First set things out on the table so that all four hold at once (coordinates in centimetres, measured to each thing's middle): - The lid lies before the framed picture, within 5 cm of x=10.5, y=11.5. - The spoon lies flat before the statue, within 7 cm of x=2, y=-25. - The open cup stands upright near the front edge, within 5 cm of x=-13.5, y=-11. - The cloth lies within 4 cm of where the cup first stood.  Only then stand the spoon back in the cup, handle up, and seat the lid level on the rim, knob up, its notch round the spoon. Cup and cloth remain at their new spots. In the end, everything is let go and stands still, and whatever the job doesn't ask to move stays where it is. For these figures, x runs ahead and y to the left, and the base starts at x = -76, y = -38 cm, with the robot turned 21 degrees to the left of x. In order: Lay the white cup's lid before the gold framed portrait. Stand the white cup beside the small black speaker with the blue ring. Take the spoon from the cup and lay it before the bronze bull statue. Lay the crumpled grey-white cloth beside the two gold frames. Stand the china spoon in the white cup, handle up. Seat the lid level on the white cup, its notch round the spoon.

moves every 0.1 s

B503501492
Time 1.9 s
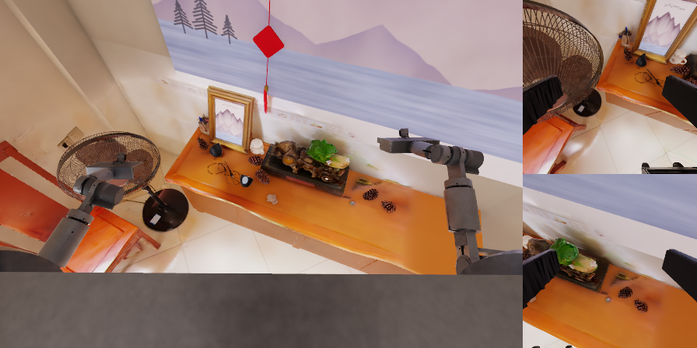C560 R634704412504569573600496499096e635664277 L369718393501569573600499499096e364667257 E500560

B505501487
B508502483
B510503480
B511503478
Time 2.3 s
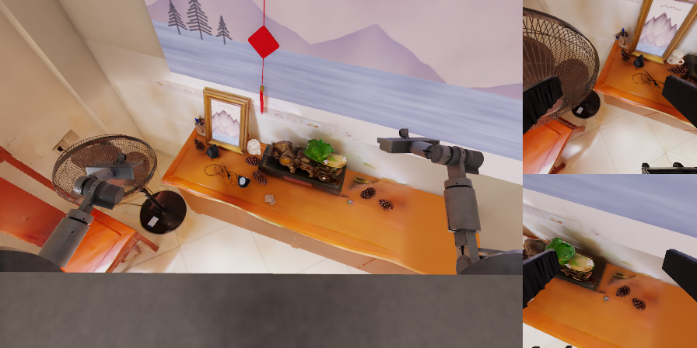C560 R635704412504569573600496498096e635664277 L370718394502569573600499498096e364667258 E500560

B512504477
B512504476
B512504476
B512504476
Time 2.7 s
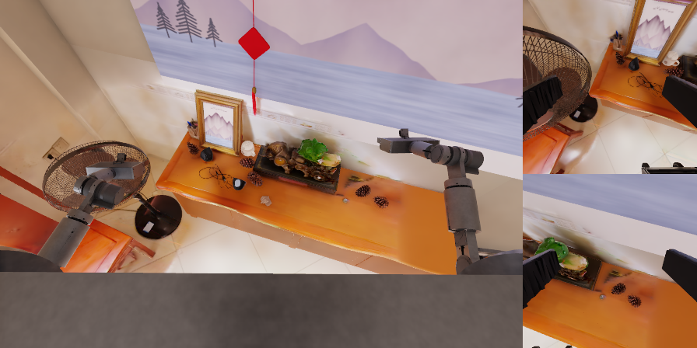C559 R636705412504569573600496498096e636665276 L371719394502569573600499498096e365668258 E500560

B512504476
B512504476
B512504476
B512504476
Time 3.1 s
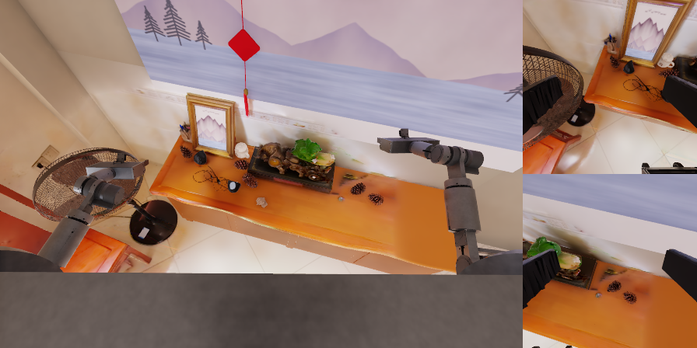C560 R633706408504569572600496498096e632666273 L368721392502569573600499497096e361669256 E500560

B512504476
B512504476
B512504476
B512504476
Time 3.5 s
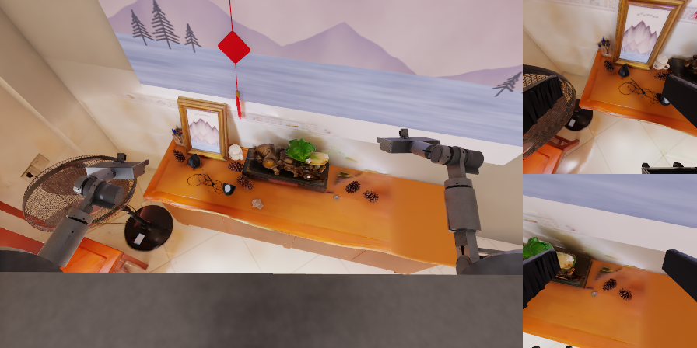C559 R636705412505569572600496497096e635665277 L371720398503569573600499497096e364668262 E500560

B512504476
B512504476
B512504476
B512505476
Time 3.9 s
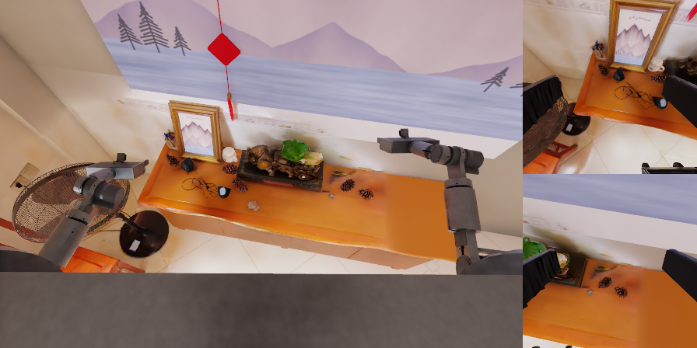C559 R634705412504569573600496498096e635666277 L369720395502569573600499498096e364668259 E500560

B512505476
B512505476
B512504476
B512504476
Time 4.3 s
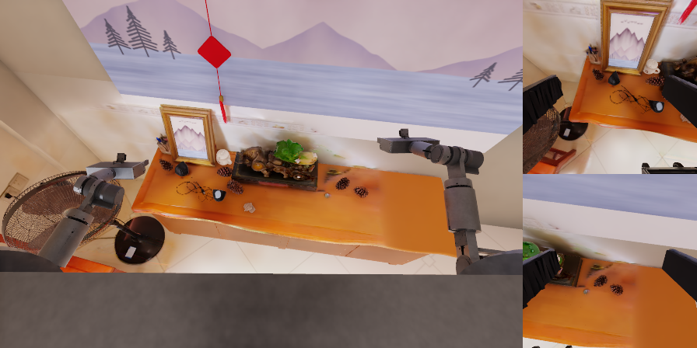C560 R639702415503569573600496500096e641662280 L374717394501569573600499499096e370665258 E500560

B512504477
B512504477
B512504476
B511504476
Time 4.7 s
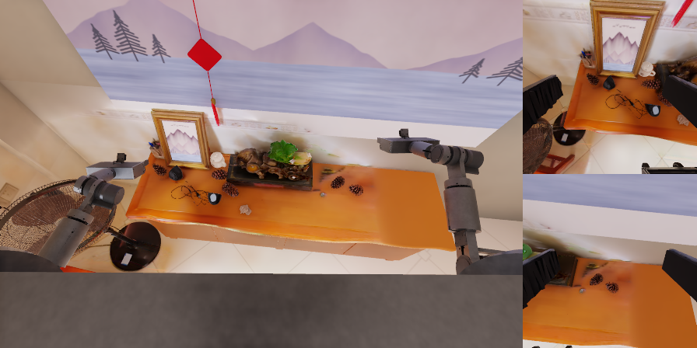C560 R634705409504569572600496498096e634665273 L369719392502569573600499498096e363667256 E500560

B511504476
B511504476
B512504476
B512504476
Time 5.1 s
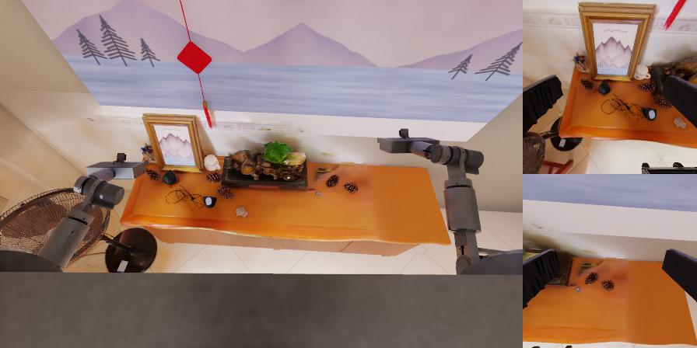C559 R642700414503569573600496500096e644660279 L377715393501569573600499499096e373663257 E500560

B512504476
B512504476
B512504476
B512504476
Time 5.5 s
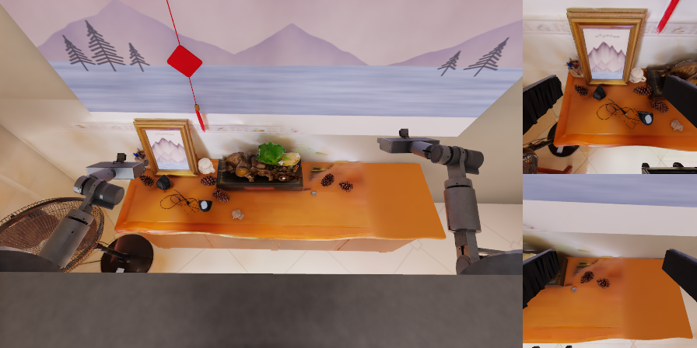C560 R634699408504569573600496499096e635660273 L370714390502569573600499498096e364662254 E500560

B512504476
B512504476
B512503476
B512503476
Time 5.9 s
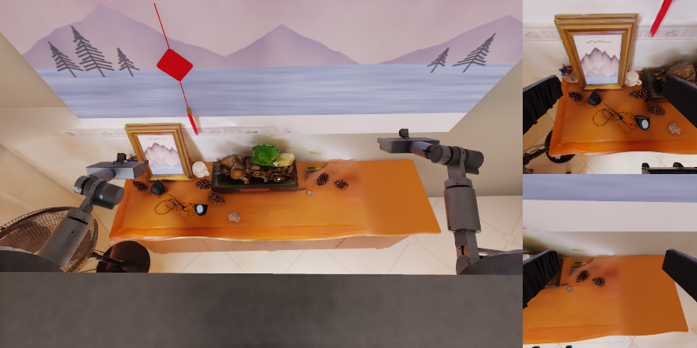C560 R637701407504569573600496498096e637661272 L372715390502569573600499498096e366664253 E500560

B512503476
B512503476
B512502476
B512502477
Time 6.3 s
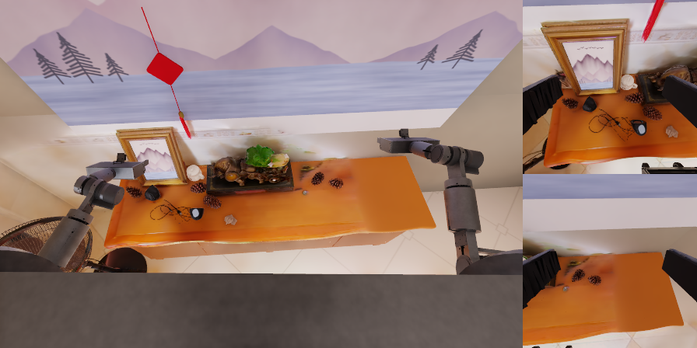C559 R632703414505569572600496497096e632663278 L367717399503569573600499497096e361666262 E500560

B512502476
B513502476
B513502476
B513502476
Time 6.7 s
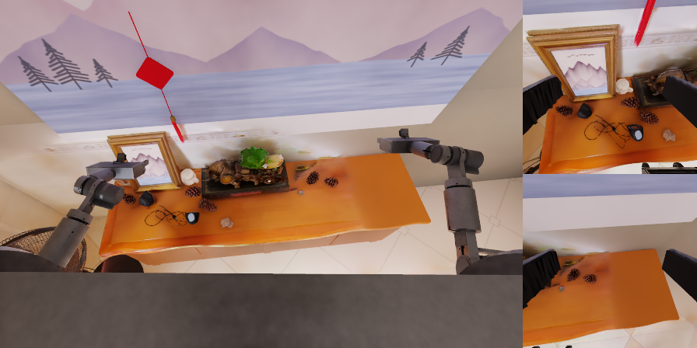C560 R634705409505569572600496497096e633665273 L369719394503569573600499497096e362668258 E500560

B513502476
B513502476
B512502476
B512502476
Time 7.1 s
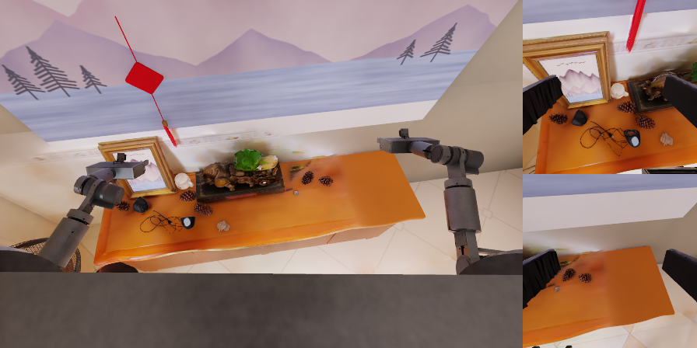C559 R634702409505569572600496497096e632662274 L369716396503569573600499496096e361665260 E500560

B512502476
B513502476
B513502476
B513502477
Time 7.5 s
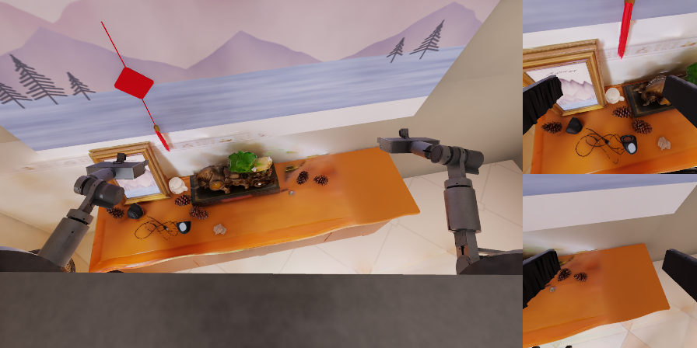C560 R636705409504569573600496498096e636665274 L371719392502569573600499498096e365667255 E500560

B513502477
B513502476
B513502476
B512503476
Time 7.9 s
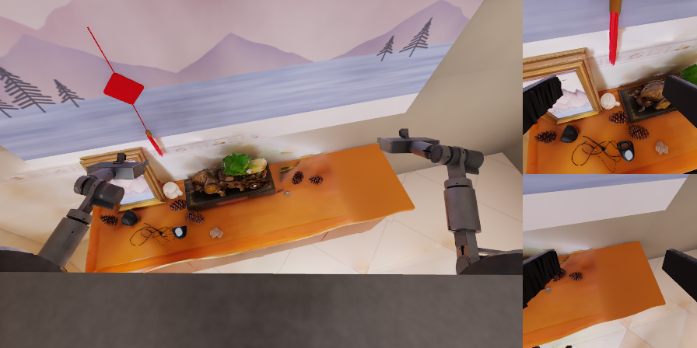C559 R633708406506569572600496495096e630668270 L368722396504569573600499495096e358670259 E500560

B512503476
B512503476
B513502476
B513502476
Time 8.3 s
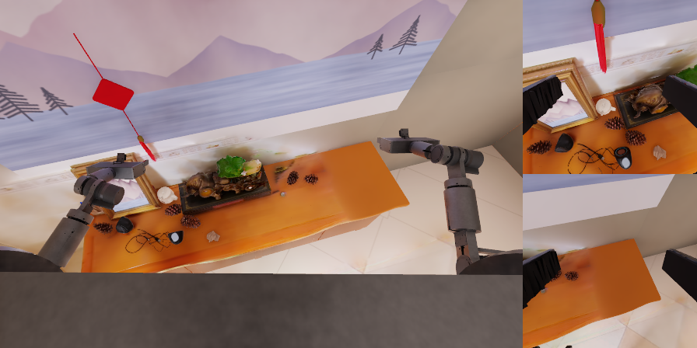C560 R631705411504569573600496498096e632665275 L367720393502569573600499498096e361668257 E500560

B513502476
B513502476
B512503476
B512503476
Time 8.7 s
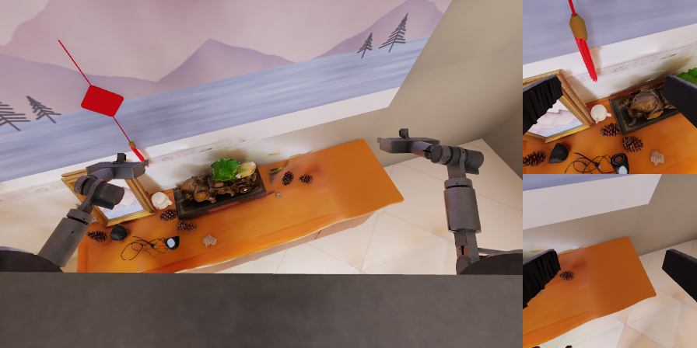C560 R635706408504569573600496499096e636666272 L370721389502569573600499498096e365669253 E500560

B512503476
B513503476
B513503476
B510502482
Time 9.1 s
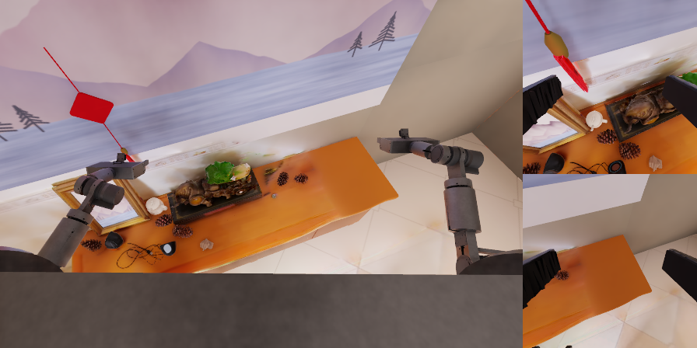C560 R630707407505569572600496497096e629667272 L365722392503569573600499497096e358670256 E500560

B508501488
B505501493
hold
hold
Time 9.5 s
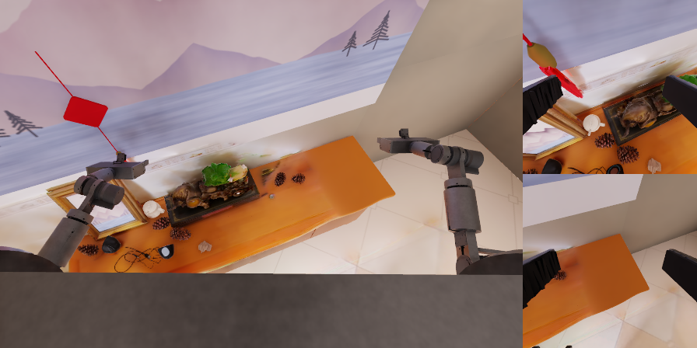C560 R629707407504569572600496498096e629667272 L365722391502569573600499498096e358670255 E500560

hold
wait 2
R500504500 L500504496500502500494
R500510500 L500509493499504500494
R500512500 L500511492499505500500
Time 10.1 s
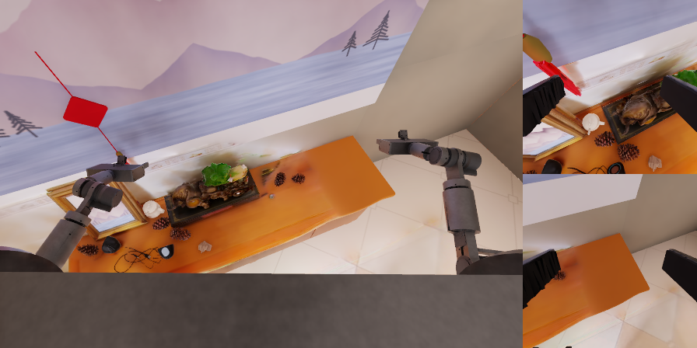C560 R630710408504569573600496498096e629667272 L365724390505569572600499494091e355669254 E500560

R500512499 L500510492499505500500
R499510499 L499509492499504501500
R499509500 L499509493499504501494
R500511500 L500510492499505500494
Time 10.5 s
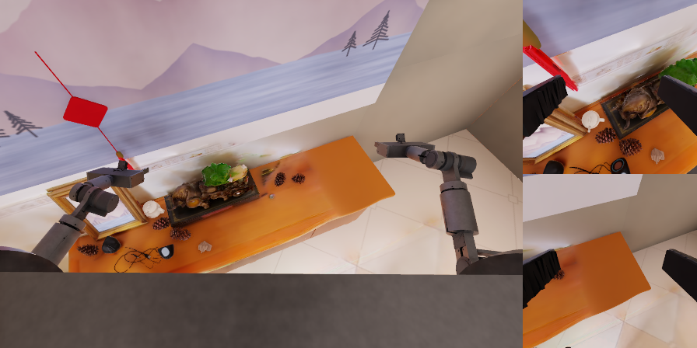C560 R630715407504569573600496498096e629668271 L365728386510570571599499487087e350668252 E500560

R500512500 L500511492499506501500
R500512500 L500511491498505501500
R499509499 L499508493499504500500
R499509499 L499509494499504500494
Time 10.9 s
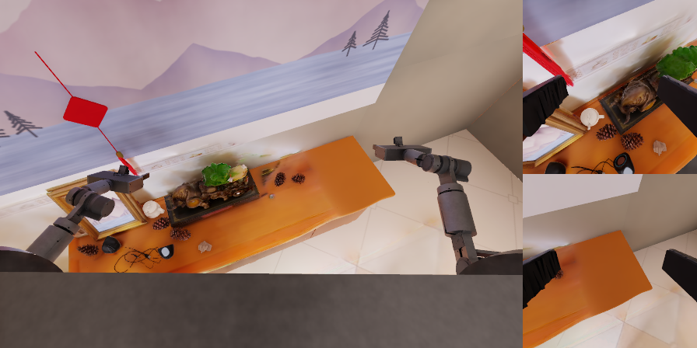C560 R629719407504569573600496498096e629668271 L365733383515571568598499480084e344667251 E500560

R500512500 L499511493498505501494
R500513500 L499511492498505501500
R500512500 L499511492498505501500
R500508500 L500508494499504501500
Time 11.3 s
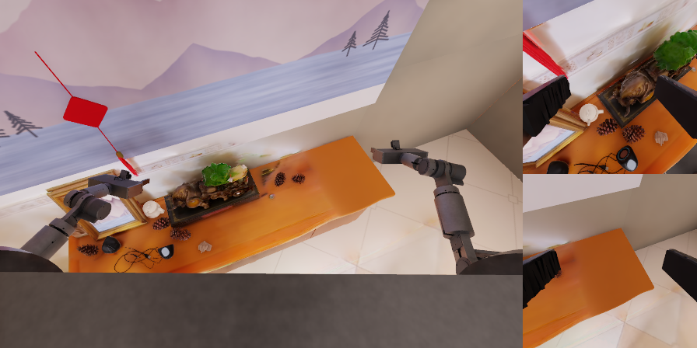C560 R629725407504569572600496498096e629667272 L365737380519573565596499473081e337665252 E500560

R500509499493500500500 L499508495498506501493
R500512499486501501500 L500511493496510501493
R500505502491501501500 L498506496497507502500
R500506502490501501500 L498506496497507502494
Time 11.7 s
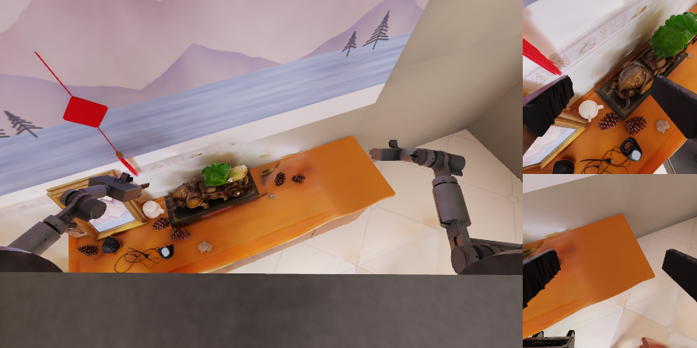C560 R629729407504579561600497497096e627666279 L365741377525577559593499462073e330661256 E500560

R500512499485502501500 L500510494496510502494
R500504502492501501500 L498506497497506502500
R500505502491501501500 L498506497497506502493
R501512499485502501500 L499511494496510503494
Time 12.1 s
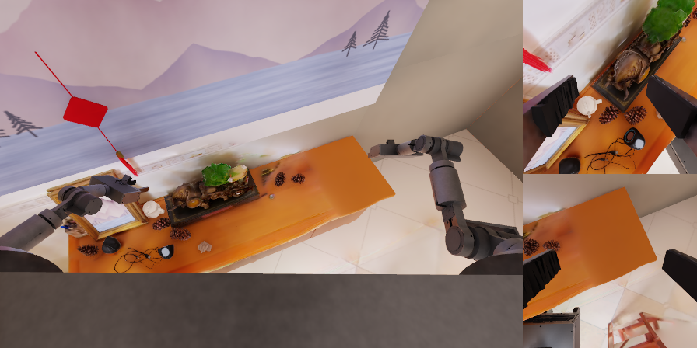C560 R629734406504590544600498496096e626662291 L365745375530581551587499451065e323658262 E500560

R500505503491501501500 L498506497497507502500
R500505502490501501500 L498506497497507502493
R500511499485501501500 L498511495496510503493
R500505502491501501500 L498506498497506502500
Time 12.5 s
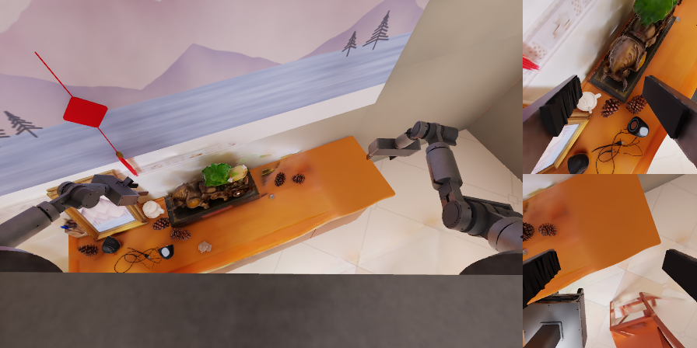C560 R629738406503596528600499495096e625654306 L364749373532584543581499441058e319654268 E500560

R500506501491501501500 L498506498497506503494
R500512499485501501500 L499510495495510504494
R500502504491501501500 L499505498497506503500
R499503503491502501500 L498506499497506503493
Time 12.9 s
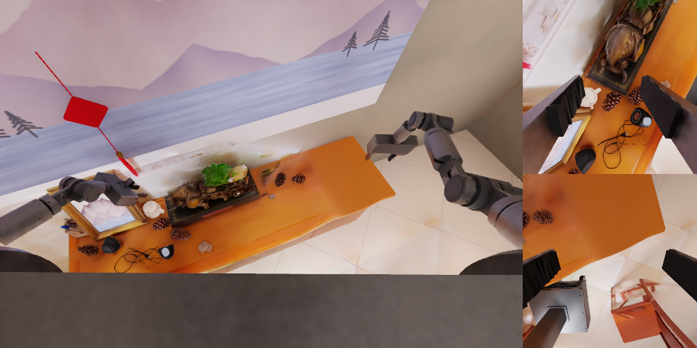C560 R629742405501599511600499494096e626643320 L364753372532588535574499433051e319653274 E500560

R500511499485502501500 L498511496495510504494
R500501503491501501500 L499505500498506503500
R502500499493501501500e492476531 L499508499498507504500
R503504499494501500500 L499506498498505503500
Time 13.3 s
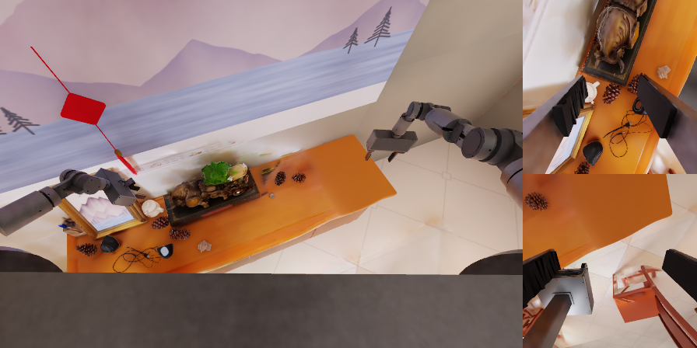C559 R635735411500600498600500493096e635618343 L370746374531591527567500426047e325646282 E500560

R502505503494500500500e483517510 L499503501
R500507499495500500500e478521508 L498508498497505502500
R502507500495500500500e481523506 L498508499497505502500
R505502503496499499500e490521506 L500502502
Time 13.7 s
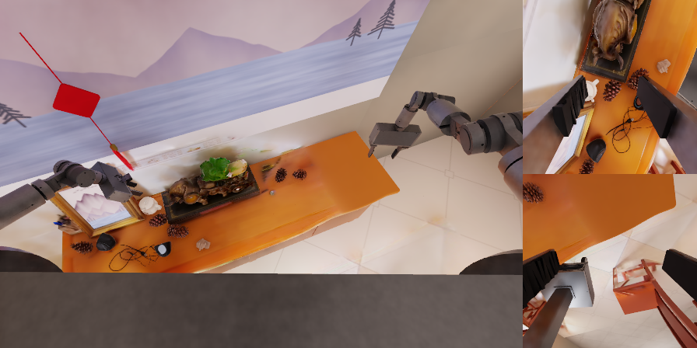C560 R632733411499600491600500493096e629620346 L367744373530593523563499423047e319649283 E500560

R501503505495500500500e497527502 L500502500
R501503503496500500500e503530500 L499502500
R504509502 L498508500499503502500
R502515501 L497514499498505503500
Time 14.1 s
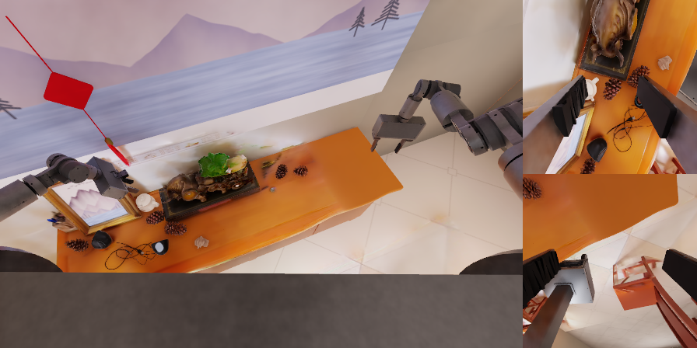C560 R634723410499599487600500494096e632618345 L369735370529593521562499421047e319644280 E500560

R501516500 L497509498498506503500
R501516500e500515500 L497509497498506504500e498512507
R499508500 L499502499499503502500
R500511501 L499504500499503502500
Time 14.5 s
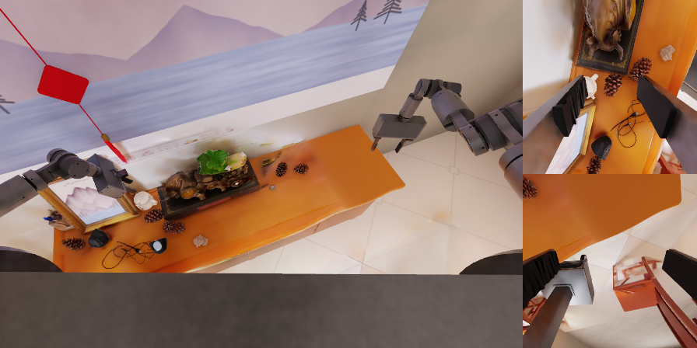C560 R635720406499599487600500492096e633616340 L368732368526595517555499417047e319642282 E500560

R500513500 L497507499498505504500
R501516500e499513501 L496509500498506504500e501511509
R499514500 L497507499498506503500
R499510501 L498504500499503502500
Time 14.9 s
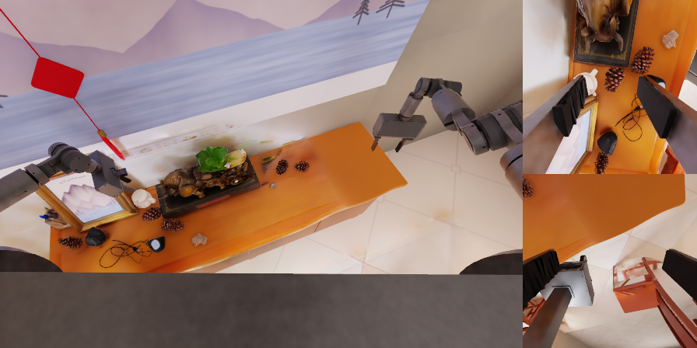C560 R632716408499599487600500494096e631612342 L365727366523597512550499413047e318636283 E500560

R500509500e498505500 L497504500499503503500e502504505
R500512500e498509500 L496507500498505504500e502508508
R500514500 L497508500498506504500
R500516500 L496509501498506504500
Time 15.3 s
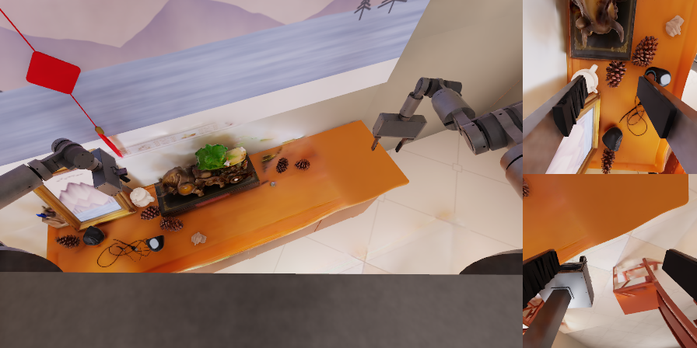C560 R632720402499599487600500493096e631616336 L363731361519598508544499410047e319641282 E500560

R501510500e498506500 L497504501499503502500e502504505
R499508500 L498502501500503502500
R501513500 L496507501499505504500
R501516500 L495510502498506505500
